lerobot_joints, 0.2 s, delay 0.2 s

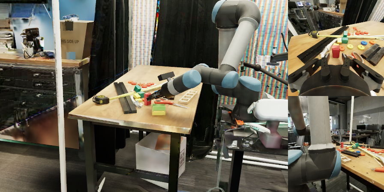R joints -294 -101 -124 -54 33 101, 490 257 52, 73 -42 -53, -50 -87 0, 45. Camera 189 1500 497, 26 -91 -32, -96 -27 1
{"j1.pos": -294.1, "j2.pos": -100.9, "j3.pos": -124.1, "j4.pos": -54.2, "j5.pos": 32.5, "j6.pos": 100.7, "grip.pos": 53}

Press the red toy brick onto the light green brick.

{"j1.pos": -297.2, "j2.pos": -104.0, "j3.pos": -124.8, "j4.pos": -45.8, "j5.pos": 32.1, "j6.pos": 95.2, "grip.pos": 54}
